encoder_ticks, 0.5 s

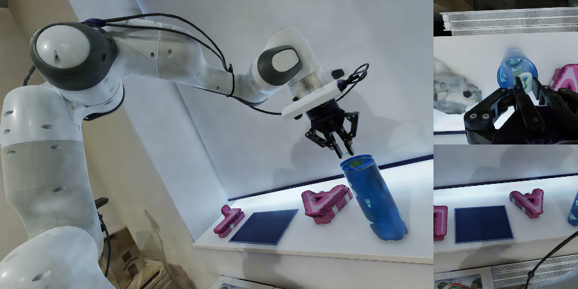R joints -17 17 -6 -105 0 124 -29, 588 -241 241, 0 -4 -100, -9 100 -4, 22. Camera 39 -464 421, 63 78 -2, 69 -57 -45
1860,2243,1983,855,2050,3454,1723,22

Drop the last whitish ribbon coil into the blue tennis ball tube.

1850,2257,1980,861,2057,3463,1705,0
